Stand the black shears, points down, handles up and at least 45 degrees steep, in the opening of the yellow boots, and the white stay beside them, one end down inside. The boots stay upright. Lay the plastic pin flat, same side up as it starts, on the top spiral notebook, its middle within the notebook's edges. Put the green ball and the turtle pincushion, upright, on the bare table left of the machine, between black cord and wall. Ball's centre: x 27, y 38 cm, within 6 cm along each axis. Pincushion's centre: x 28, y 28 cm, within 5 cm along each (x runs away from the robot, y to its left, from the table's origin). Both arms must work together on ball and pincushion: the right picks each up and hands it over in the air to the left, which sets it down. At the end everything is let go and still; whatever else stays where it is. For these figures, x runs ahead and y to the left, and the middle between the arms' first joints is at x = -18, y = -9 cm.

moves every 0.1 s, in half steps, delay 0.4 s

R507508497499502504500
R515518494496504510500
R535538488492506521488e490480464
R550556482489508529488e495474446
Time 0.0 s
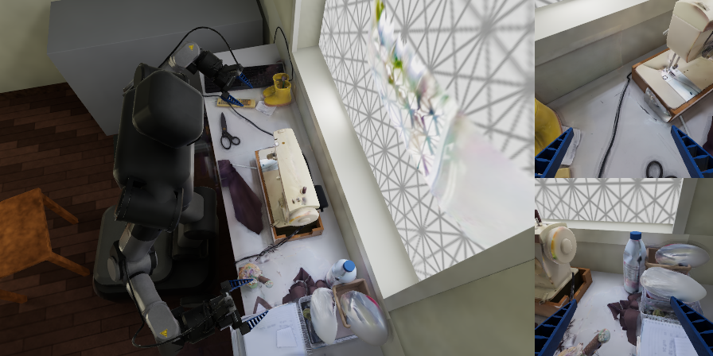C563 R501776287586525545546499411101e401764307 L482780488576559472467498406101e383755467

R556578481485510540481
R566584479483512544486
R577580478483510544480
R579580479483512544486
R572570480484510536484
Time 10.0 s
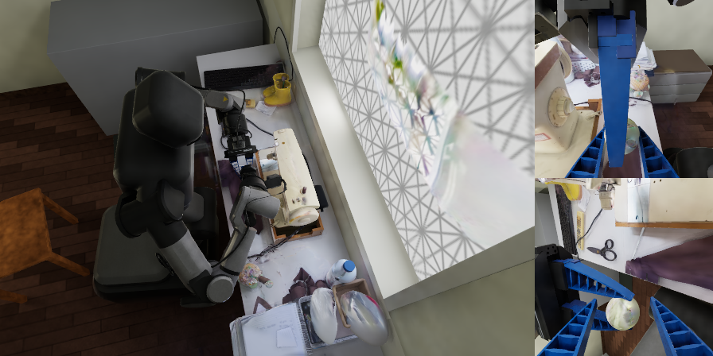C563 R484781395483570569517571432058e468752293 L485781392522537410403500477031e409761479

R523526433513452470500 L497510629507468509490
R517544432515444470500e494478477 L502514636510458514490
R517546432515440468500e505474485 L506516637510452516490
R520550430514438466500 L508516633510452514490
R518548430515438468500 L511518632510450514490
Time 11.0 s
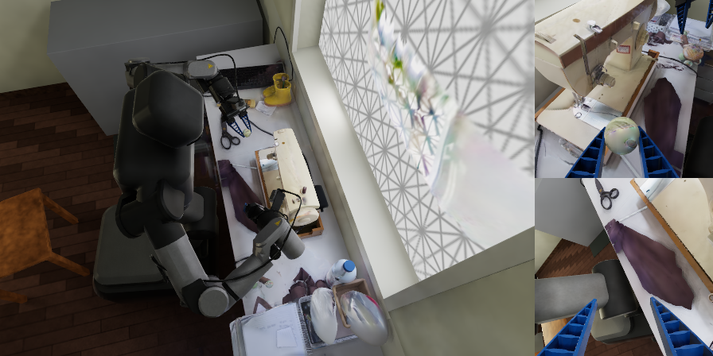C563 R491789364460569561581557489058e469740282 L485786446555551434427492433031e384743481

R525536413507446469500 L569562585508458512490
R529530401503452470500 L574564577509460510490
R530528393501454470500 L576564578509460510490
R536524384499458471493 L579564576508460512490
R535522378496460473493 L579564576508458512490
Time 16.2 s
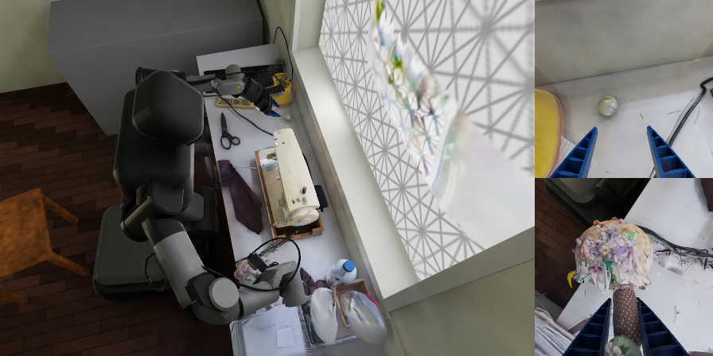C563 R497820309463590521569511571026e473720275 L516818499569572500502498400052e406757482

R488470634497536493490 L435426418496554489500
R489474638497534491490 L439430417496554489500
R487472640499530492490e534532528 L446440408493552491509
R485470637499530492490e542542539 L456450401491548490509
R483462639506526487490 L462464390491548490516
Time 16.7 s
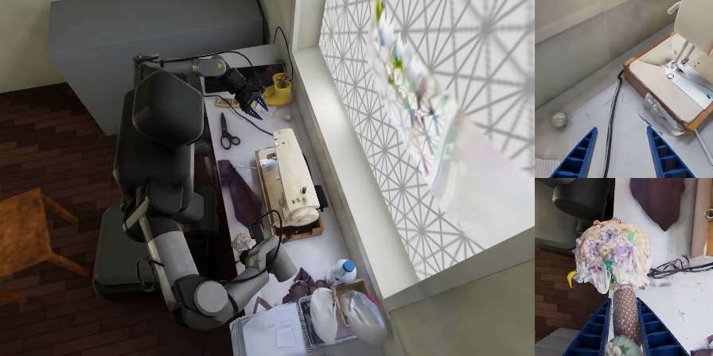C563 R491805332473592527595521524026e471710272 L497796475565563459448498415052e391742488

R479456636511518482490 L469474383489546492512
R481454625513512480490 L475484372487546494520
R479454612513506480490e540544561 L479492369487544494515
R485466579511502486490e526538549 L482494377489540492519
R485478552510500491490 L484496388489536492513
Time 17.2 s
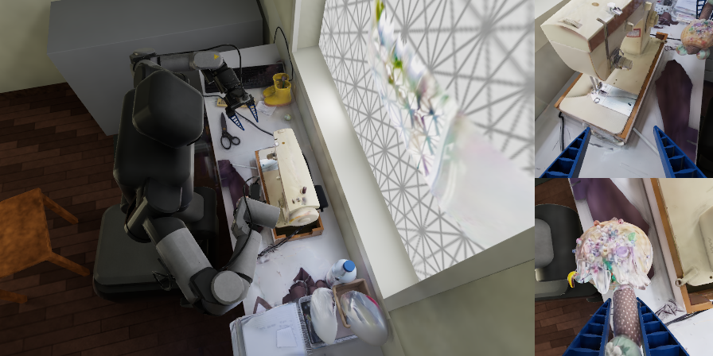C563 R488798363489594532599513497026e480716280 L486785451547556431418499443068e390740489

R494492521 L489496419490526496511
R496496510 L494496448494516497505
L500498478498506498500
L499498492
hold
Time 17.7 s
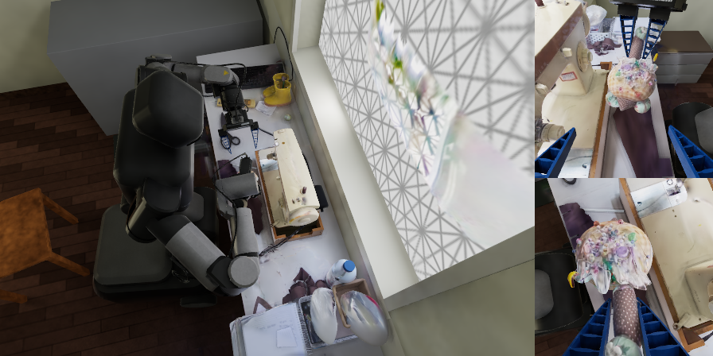C563 R485790383503591541600501491026e487724291 L481783421522546414403499475097e401747490

hold
L505506483
L505514468
L508524440
L513534421
L512532419
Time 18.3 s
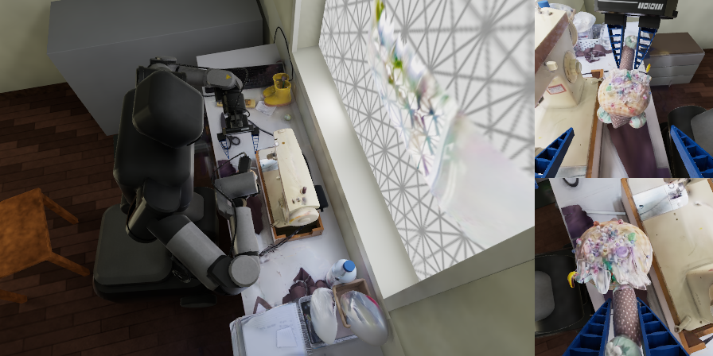C563 R485790384503591541600500491026e488724292 L480783417518545413402500480101e405749489

L510528429
L509520449
L506512464
L505506483498500500460
L501500492498500500460
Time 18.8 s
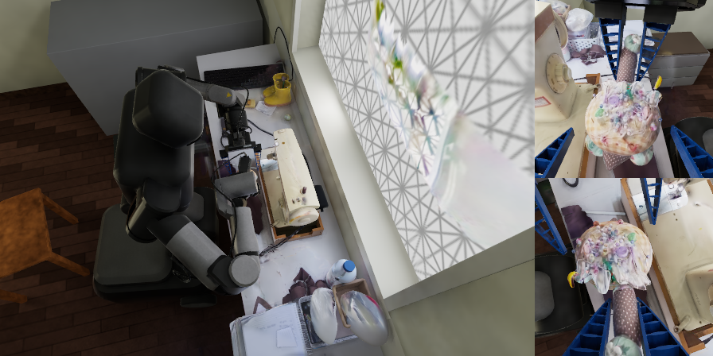C563 R485790384503591541600500491026e488724292 L483792399518545413402500479101e409757484

L500500498500500500469
L500500498500502500479
L500498498500502500480
L498498498500500500480
L498500498500500500480
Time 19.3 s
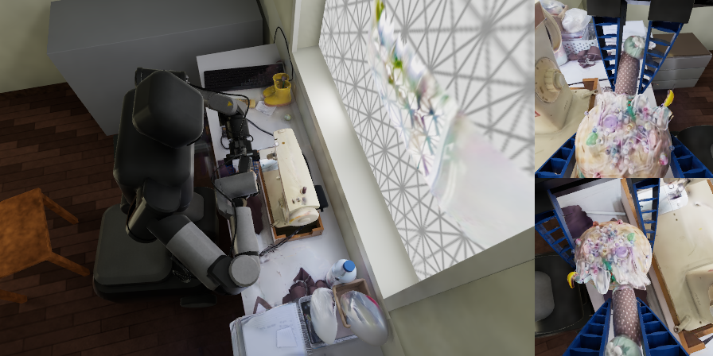C563 R485790384503591541600500491026e488724292 L484794395519545412402500479076e411760481

hold
hold
hold
hold
R500500500500500500528
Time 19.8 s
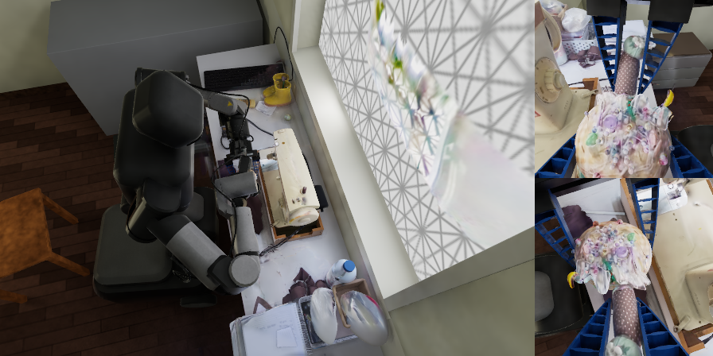C563 R485790384503591541600500491026e488724292 L484794395518545413402500480076e412760481

R500500500500500500528
R500500500500500500522
R500500500498502500505
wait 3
L501498516
L501500533
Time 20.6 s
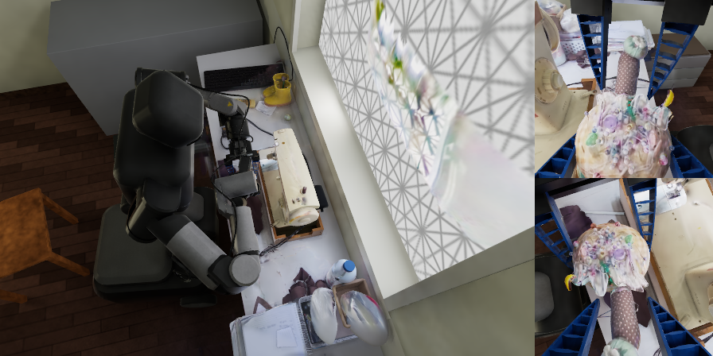C563 R485790384504591541600500490052e488724292 L484794395518545412402500480076e412760481

L500504571
L499504601
R505502497499490496500 L501506628502490502490
R508504491497482491500e504482499 L501506638502484502490
R519508481491466482500e507474497 L499506642502476502490
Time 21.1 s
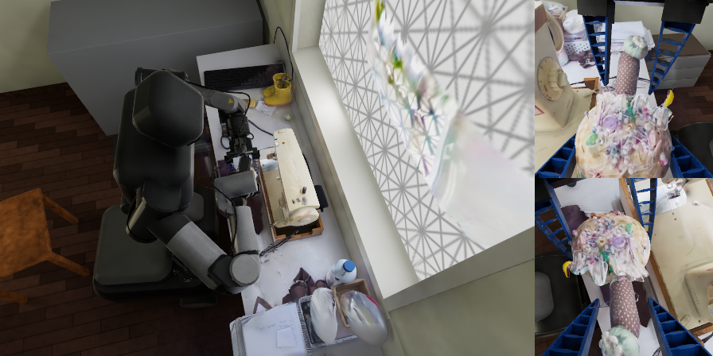C563 R485790384504591541600500491052e488724292 L484793399518544412402501481076e410758482

R531510473485450471500 L499504642502470502490
R538512468484440465500 L501508638502466502490
R540514464482432463500 L508510633502464502490
R543514463480432462500 L524518622500460502490
R543514463482432463500 L540526610500458502490e494496499
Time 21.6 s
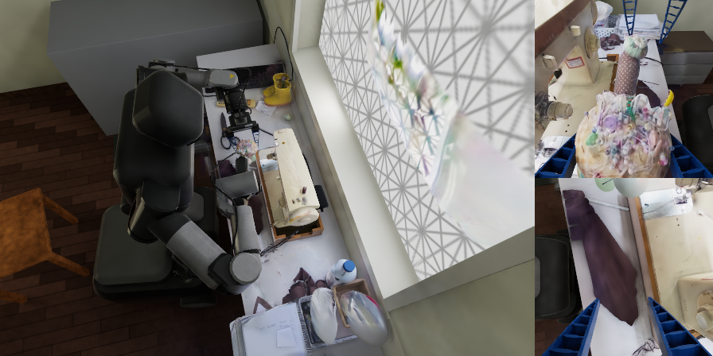C563 R488791381506593537598487518052e489720292 L484793435531544416406501466076e401749487

R538518464480430462500e489494482 L561536597500456500490e507510497
R533522463478432464500e487502482 L573544587500454502490
R522528465475432465494 L589552572500450500490
R520532465473434465494 L599556565500448500490
R516536466471434467491 L600560557498450500490
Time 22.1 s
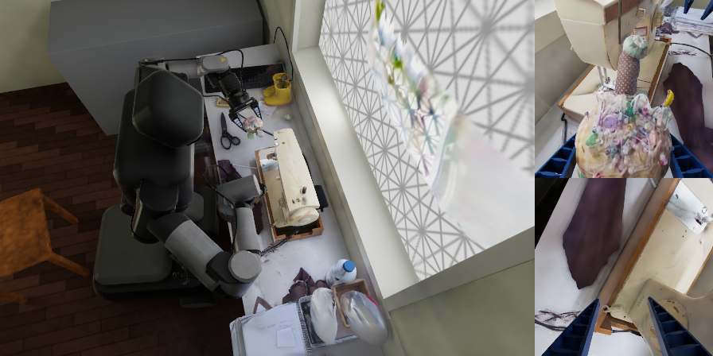C563 R498794374518594529561466571052e489715290 L492797463556544430422500438076e396747487

R514538466469432468494 L601560553500452500490
R509536469470440471492 L582568534500468500490
R511534471474446473494e488520490 L564576517500482500490
R503526480481462483495e488520488 L545578508498490502490
R499520482489482490500 L535572500
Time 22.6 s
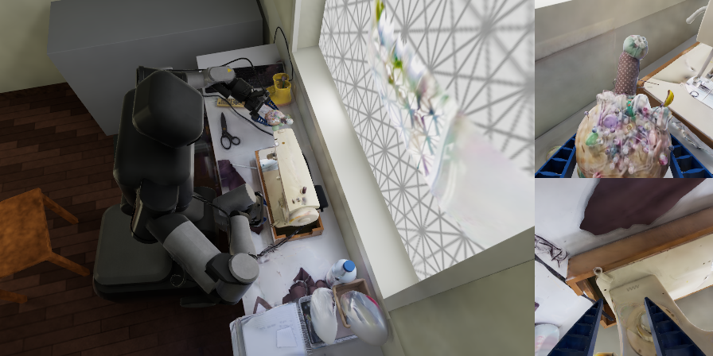C563 R505802366533592523492478597044e487716287 L516811483581545463458500409076e404756482

R499510492495492495500 L520550499
R497506493 L510530500
L504512503
L500504500
hold
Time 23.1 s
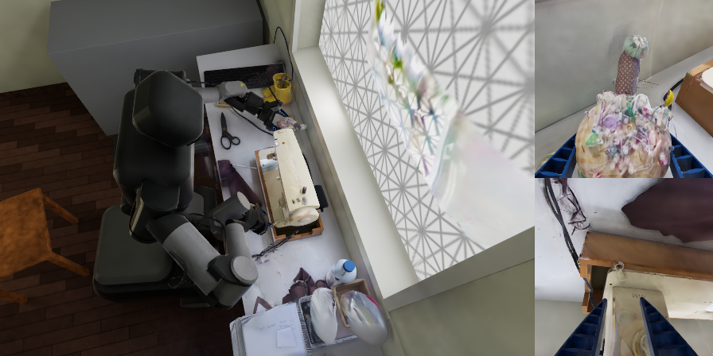C563 R507807361542588521456500590036e485718286 L529830486585545473470500405076e419765475

hold
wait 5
R506512503 L500500502500500500522
R513524504 L500500502500500500522
R525548510 L500502500500500500516
R532566513 L500502500
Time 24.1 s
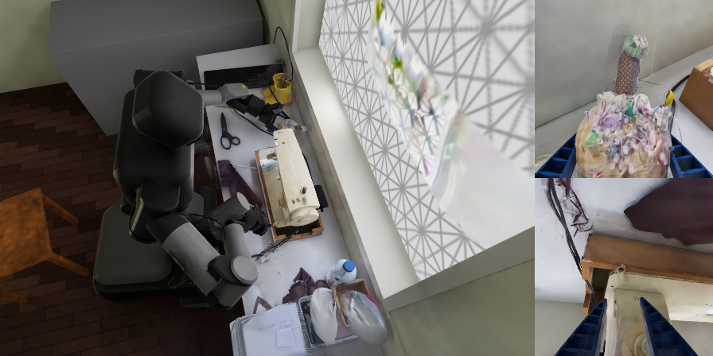C563 R507808360542588521455500589036e485719286 L530833486585545473470499405076e423766474

R526560512 L494492501
R518544511e496536512 L487482504
R509524510e493526503 L472466512
R503512507 L461452514
R503504507 L455448515
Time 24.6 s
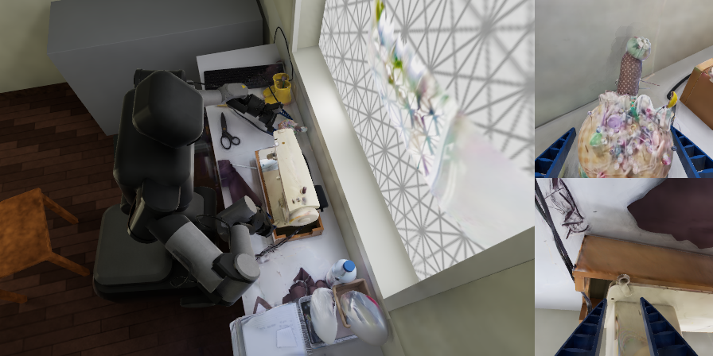C563 R512818362542588521456500590036e486724289 L530832486585544473470499404097e422766474

R505504505 L455448515
R503502505 L467462513
R501500504 L478478509
R499500504500498500465 L489490504
R499500504500498500465 L495498505
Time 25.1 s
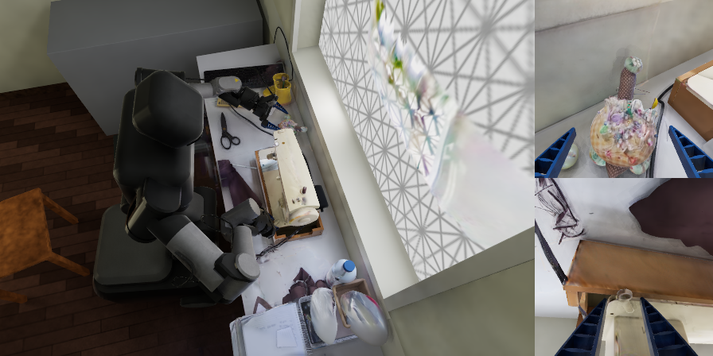C563 R514823363542589520456500590036e485728291 L521819488586544473470498405097e410762478

R500500502500500500480
R500500500500500500494
R500500500500500500494
R500500500500500500494
hold
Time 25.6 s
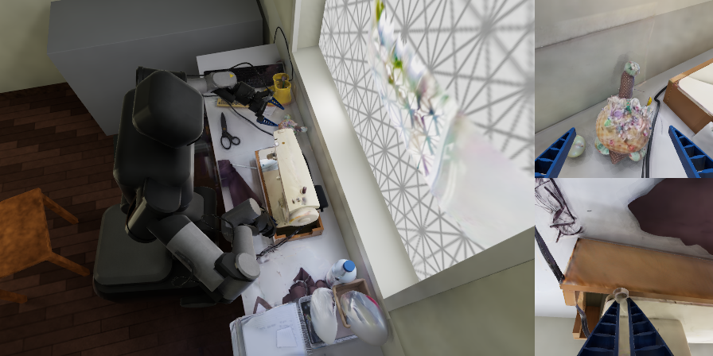C563 R514823363542588521455500589008e485728291 L519816489585544473470499405097e405759480

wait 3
R494486497 L492500501506506503500
R487472494 L484500499509510508500
R474444486502504502494 L464500496517520519500
R465424476502506502494 L448502495524530526500
R470444459499526508494 L436502497529538531500
R473476443497546516494 L428504496531540536500
R479500432499560520494e483504481 L423502497533540536500
R481512420498566522494e479504478 L423504497535540536500
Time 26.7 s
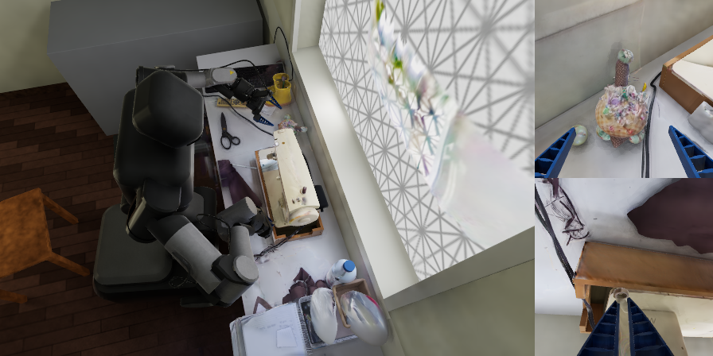C563 R510816360541589520457500590008e484725288 L513816490578555470460505408097e404753485

R486514404497568518494 L416508494536540536494
R493508395494568511494 L412510491537538535494
R497502382491568503494 L403516486539538533488
R503498373491566494494 L399518483539538533491e504460511
R502498365491564492494 L392522480541536531483e503480507
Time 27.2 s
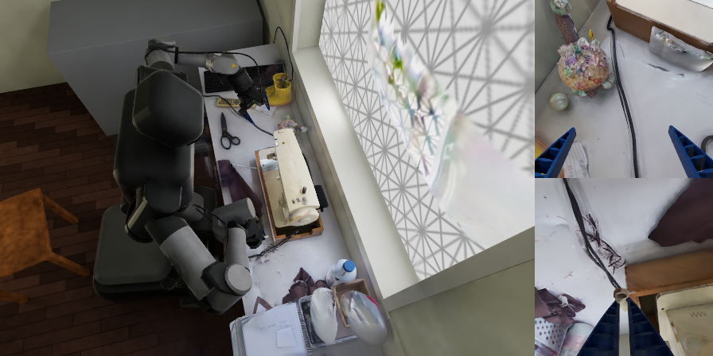C563 R503813343530595500505498600008e480721282 L495817490544584469429512431096e405733499

R503496361489564490494 L392524478544534530486
R503494359488566490494 L394524476538532527483
R503494361489566490494 L411520477533530524489
R505494359489564490494 L437514479523520518491
R505494359488564490494 L463510480512512510495
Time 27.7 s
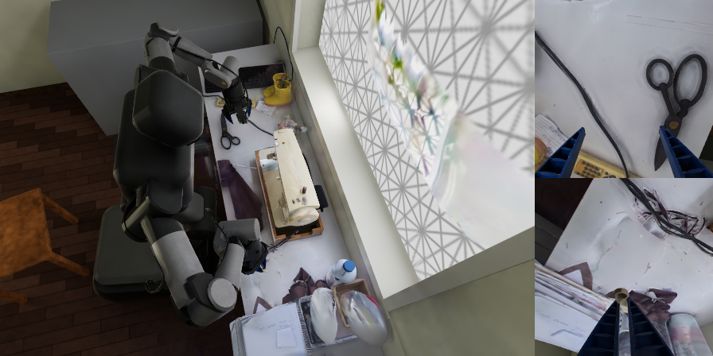C563 R502814311524595477562503578008e471715273 L469821488510599498408508462074e407722503

R506510379489552492494 L486504489506506503500e517494505
R505528399493540495494 L495502493e523480510
R501550433496522497494
R501564460498506498494e495544503
R497552483e495540503
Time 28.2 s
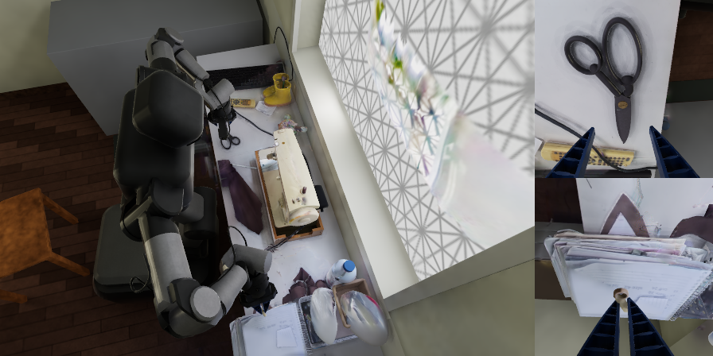C563 R503813275512590457595502530008e464710267 L452825485496598521402500481057e408727502

R495534493 Le517486507
R502514502 Le517486507
R502504502
hold
hold
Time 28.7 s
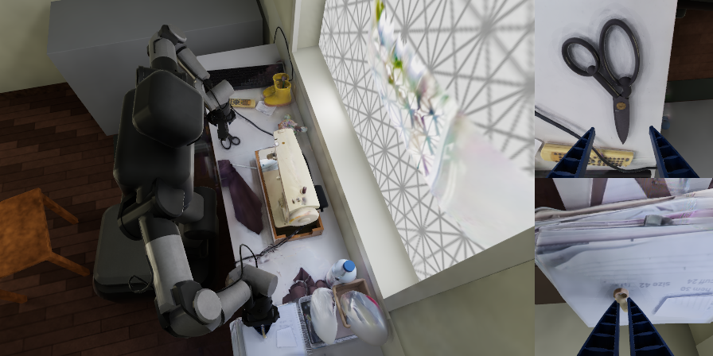C563 R504825262508588453599500517008e463715268 L451825485496598521402500482056e411725503

hold
hold
hold
hold
hold
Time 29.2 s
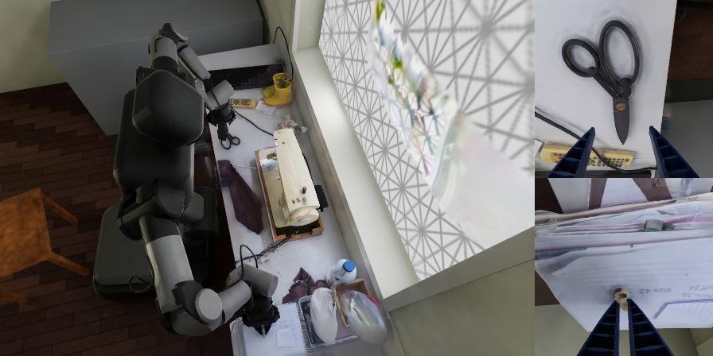C563 R504826262508588454599500517008e463717268 L451825485496598521402499482056e412723504

R500500500500500500526 L500514500
R500500500500500500526 L502526500
R500500500500500500518 L504554501
L504574503
R498490502 L500566500e505544485
R497478504 L500548498e508528489
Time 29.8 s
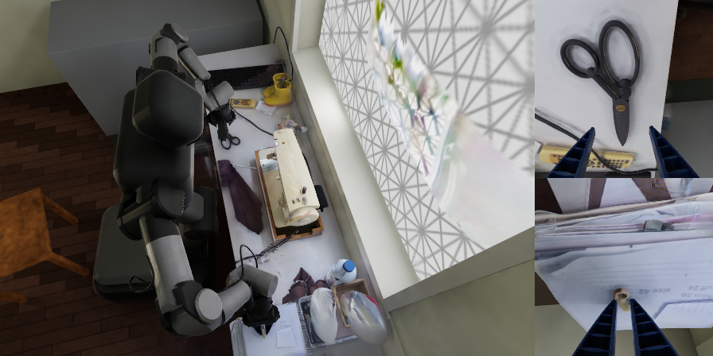C563 R504826262508588454599500517022e463717268 L451827485496598521402499482056e413725503

R491450503 L502528500
R489428504 L500514498
R491420505 L500508500
R491420507 L500508498
R493440503 L500506500
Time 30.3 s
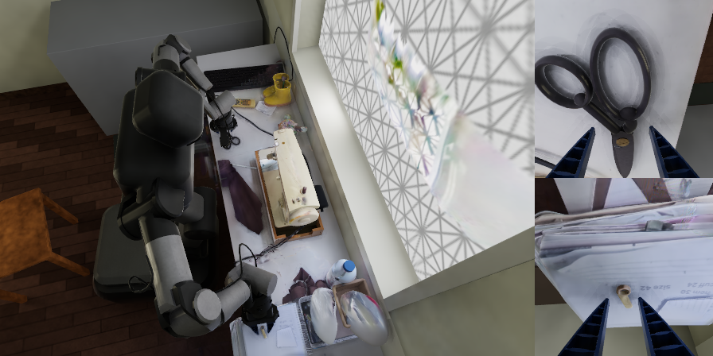C563 R503823263508588454599500517032e462714267 L452841485496598521402499482056e413734500

R498462502
R498482500 L502500500500500500460
R500492500 L502500500500500500460e508494503
L500500500500500500460e508494503
L498500500500500500468
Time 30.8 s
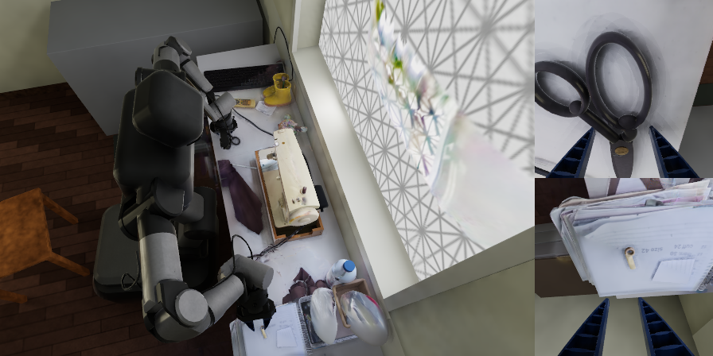C563 R500806265508588454599500517032e458703265 L452842485496598521402499481056e413736500

L500500500500500500468
L500500500500500500468
hold
hold
hold
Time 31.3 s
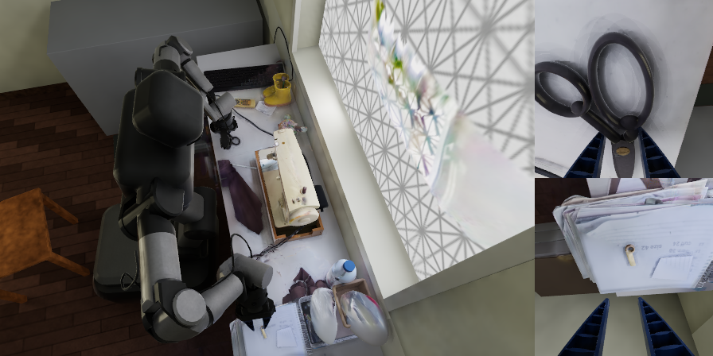C563 R500805265508588454599500517032e457701264 L452842485496598521402500482033e414734500

hold
L500488502
L501474504
L511442508500496498490
L518418513501494496490
L550428518496476485490
L576446521492458476490
L598460522491446468490
L606468524492438464490
L608472520488436464490
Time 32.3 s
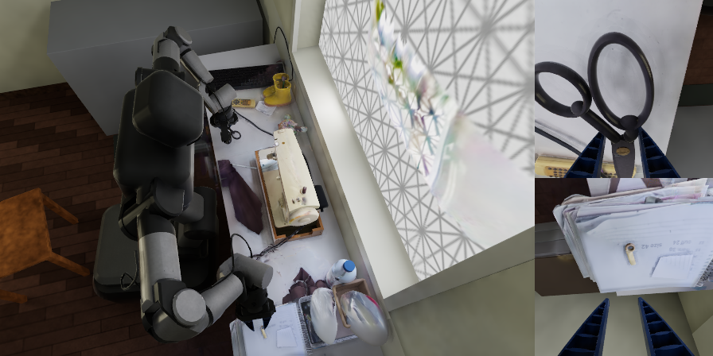C563 R500805265508588454599500517032e457701264 L455830486497598519403502476033e415726504

L609472518488436464490
L606468522488436462490
L608466522488438462490
L601456529488446460490e491552480
L596444532489452458490e485548479
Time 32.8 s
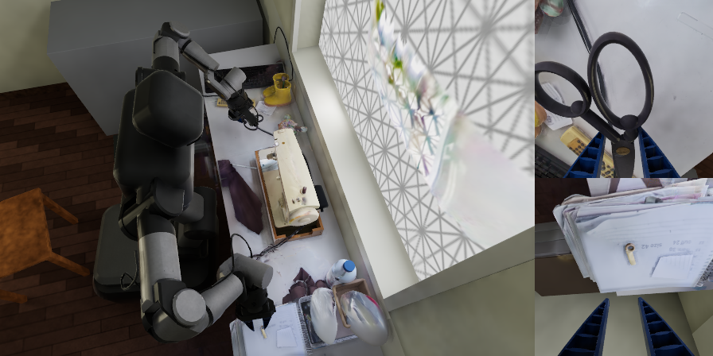C563 R500805265508588454599500517032e457701264 L479821491517598513433521429033e415724504

L584432542489458454490
L579422548490466452490
L568412556492474450490
L563402561492478448490
L556400564494480448490
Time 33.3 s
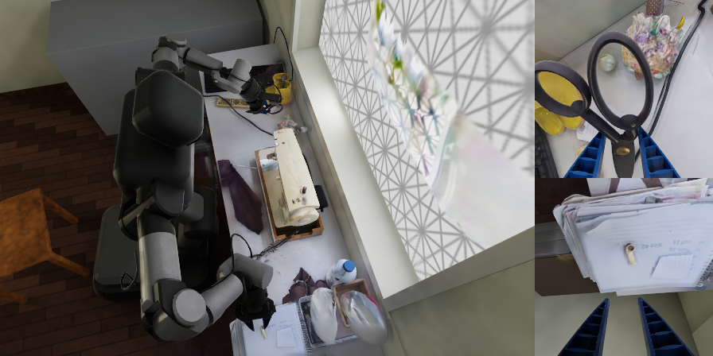C563 R500805265508588454599500517032e457701264 L504811498544588518487526404032e413735500

L556398564494480448490e479546468
L549412573492482448490e486548465
L543422580492486448490
L523456591495492457490
L511484595496498463490
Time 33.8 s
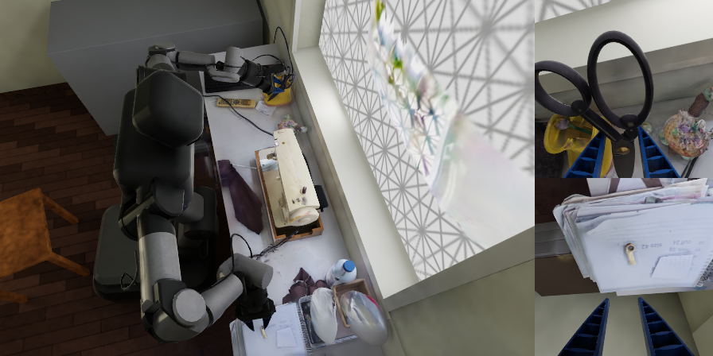C563 R500805265508588454599500517032e457701264 L521788512574562525518517403032e405740496

L499500577496498477490
L498504548498498488490
L503496519
L501496506
L504492501
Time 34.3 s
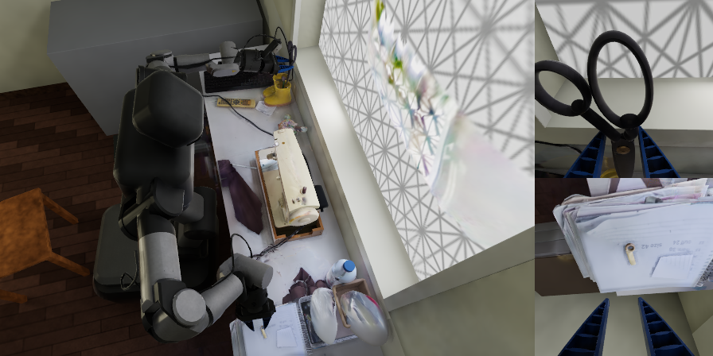C563 R500805265508588454599500517032e457701264 L529775532591531528529500404032e403744493

L504492501
L504492501
L502492500
L502494500
L502496500
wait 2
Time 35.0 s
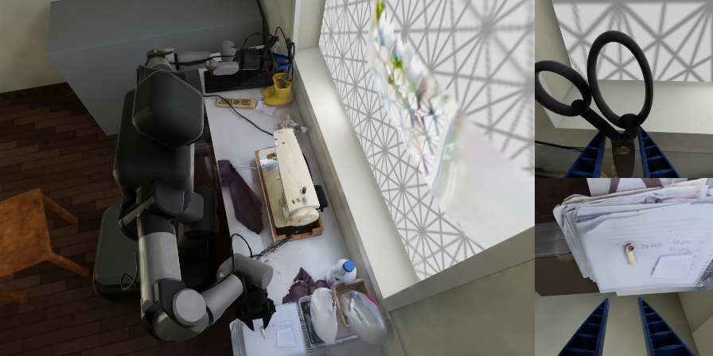C563 R500805265508588454599500517032e457701264 L529776537592527528530499405032e404741494

L500508502500500502490
L498518500499500504490
L496548497
L494574497
L490588496
L493586495
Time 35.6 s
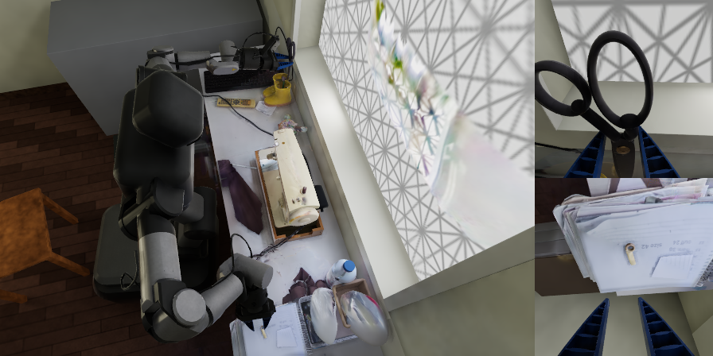C563 R500805265508588454599500517032e457701264 L529776537592527528530499404032e405742494

L497572493499500504490
L497562493
L501546494501502506490
L501542494500502510490
L503536496500500510490
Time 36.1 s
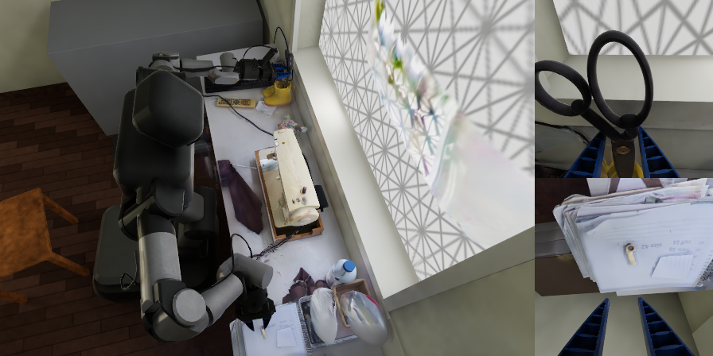C563 R500805265508588454599500517032e457701264 L528793536592528528530499405032e408746493

L500536498500500510490
L501534494501500508490
L501532496501500508490
L501520496
L498510498
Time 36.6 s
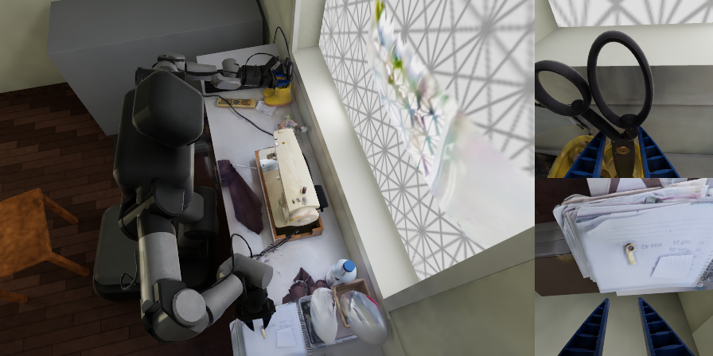C563 R500805265508588454599500517032e457701264 L528804536590534528529502404032e412748492

L498504498
L498504498
L498504498
L498504498
L498504498
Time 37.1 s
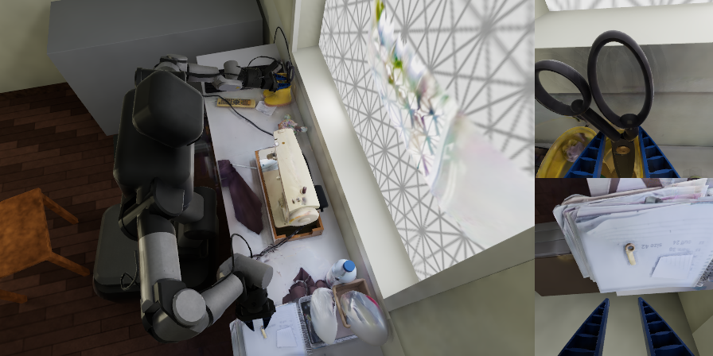C563 R500805265508588454599500517032e457701264 L528808536588537528529503404032e414749492

hold
hold
hold
L500502500500500500515
L500500500500500500515
L500500500500500500512
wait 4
L488494498497496504500
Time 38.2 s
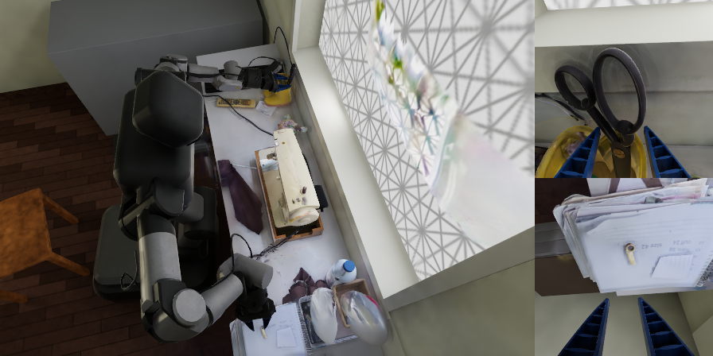C563 R500805265508588454599500517032e457701264 L528809535588538528529503404046e414749492

L479484494495492505500
L460466487492486509500
L442456480489480514500
L437470453488494522500
L440492425485508530500
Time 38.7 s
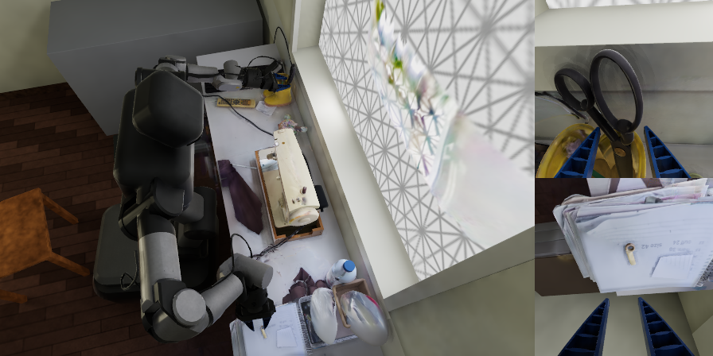C563 R500805265508588454599500517032e457701264 L527808535587540529531502405046e411750490

L437514402481518539500
L441520393481524541500
L440526389483526542500e493458527
L440526389481526541500e505472521
L443524389484524538500
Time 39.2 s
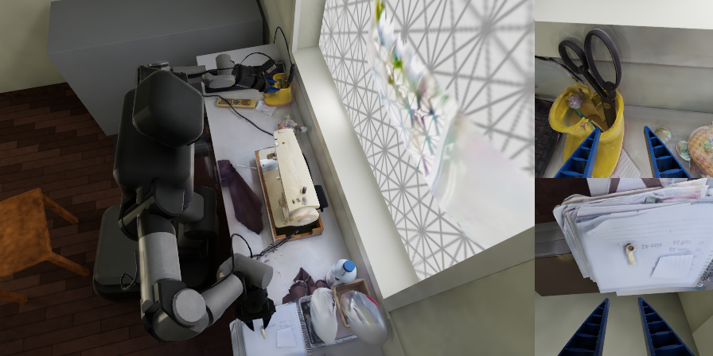C563 R500805265508588454599500517032e457701264 L513803522575560526534498406046e399750486

L445526390488524535500
L448530386493524531495
L450530386497522530495
L452532385500522524492
L454534385505522519495
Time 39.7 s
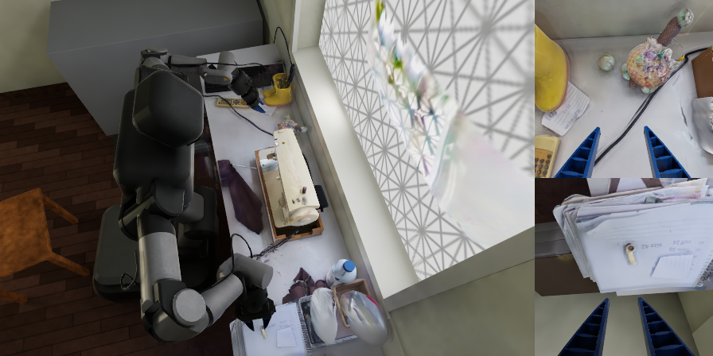C563 R500805265508588454599500517032e457701264 L497810493551586500514492401046e399741493

L455538383507522517491
L457538381508522515493
L461534392508518513492e556538483
L466530401506516513495e560532484
L476520435505514509500
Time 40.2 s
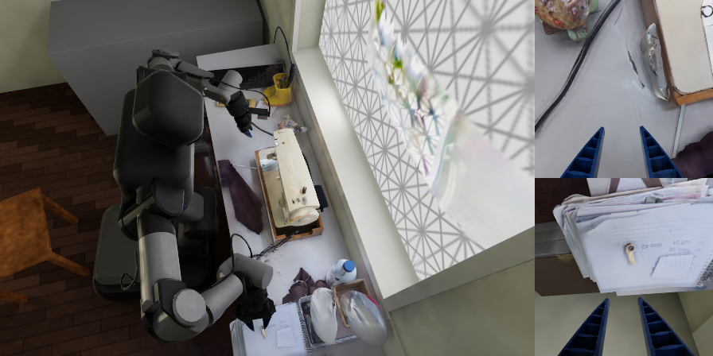C563 R500805265508588454599500517032e457701264 L484819464528596494498494400035e406745493

L485512457501510504500
L492506485e522498504
L497502493e517492509
hold
hold
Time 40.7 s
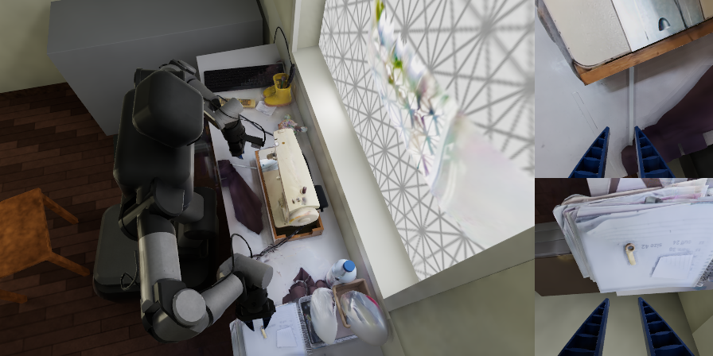C563 R500805265508588454599500517032e457701264 L476826442518598496485499401026e417754488

hold
L500512498
L503524494
L510548491e521506495
L514568488e526510490
L511560498
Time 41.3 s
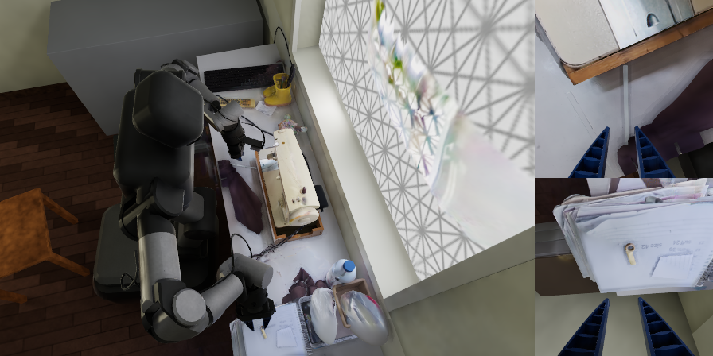C563 R500805265508588454599500517032e457701264 L475827441517598497484500401026e420754488

L505546495
L505526497
L501512496e516498503
L502506498e519492507
L502506502
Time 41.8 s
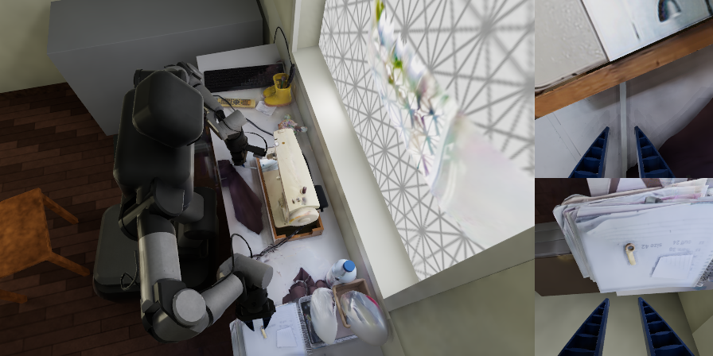C563 R500805265508588454599500517032e457701264 L478840439517598497484500401026e423756486

L500504500500500502474
L500502500500500502474
L500500500500500500488
hold
hold
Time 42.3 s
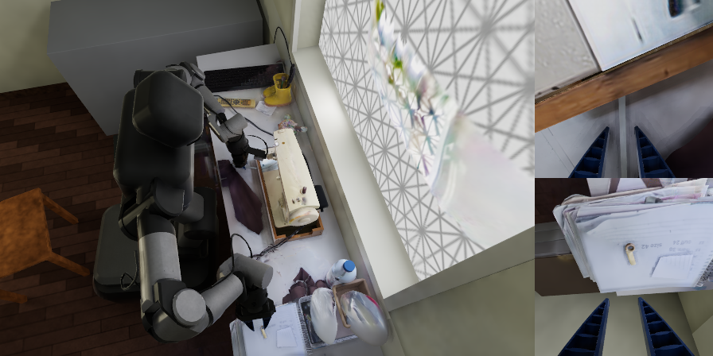C563 R500805265508588454599500517032e457701264 L478843439517599497484499401012e425756486

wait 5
L496496510
L490494521
L485496540
L484498550
L485486556
L487476557
